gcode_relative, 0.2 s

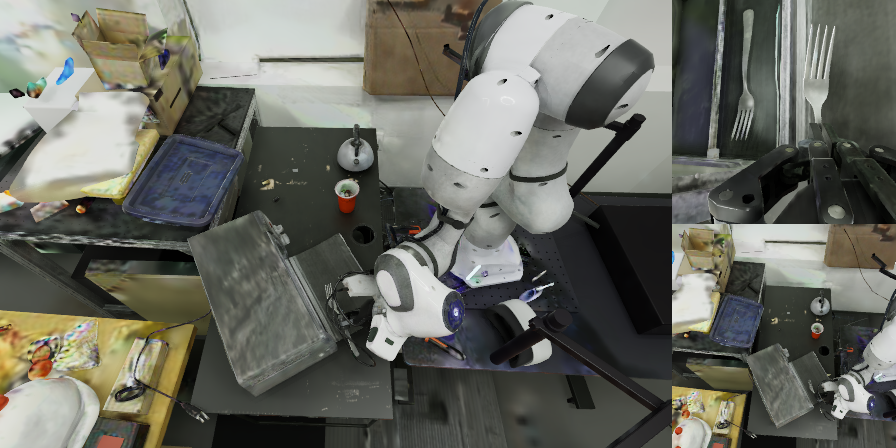R 360 206 101, 55 -23 -80, -78 -47 -41, 6. Camera 369 496 950, 2 -56 -83, -100 -3 0

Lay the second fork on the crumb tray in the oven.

G91 G1 X34.6 Y-27.3 Z0.2 A4.3 B-5.7 C0.9 S0.1
